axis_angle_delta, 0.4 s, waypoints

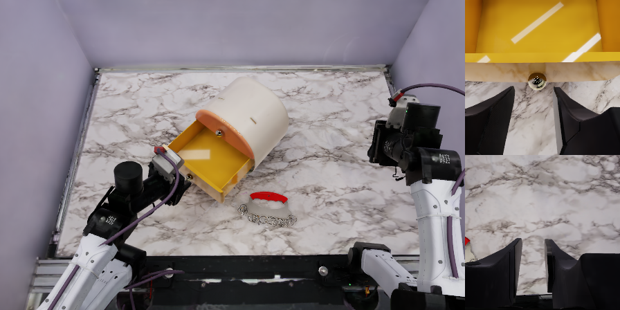R 250 -329 249, 69 -5 -72, -7 -100 0, 26. L 219 171 166, 69 -61 -38, -67 -74 -2, 44. Camera -164 38 965, 49 0 -87, -1 -100 0

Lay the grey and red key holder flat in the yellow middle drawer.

right position: 0.0 0.0 0.0; rotation: -0.20 -0.98 0.07 0.1; gripper: 2.6
left position: -3.2 -5.7 8.2; rotation: 0.60 0.49 -0.63 24.2; gripper: 4.4
